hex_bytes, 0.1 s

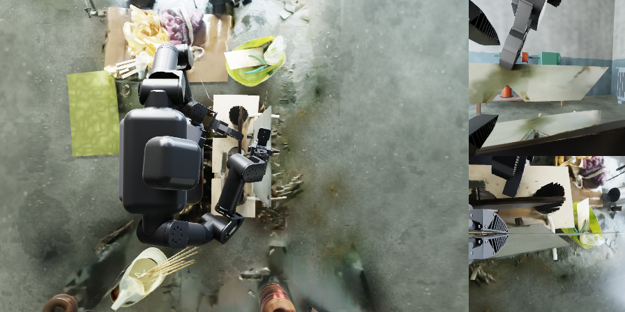R 155 1791 73, 6 93 37, 99 0 -16, 2. L 91 1823 90, 90 6 -44, -5 100 3, 94. Camera 1996, 2 100 1, 100 -2 0

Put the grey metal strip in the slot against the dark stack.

7C67AC7F780E8087E3FFF7D97EA7647C482B7FE000
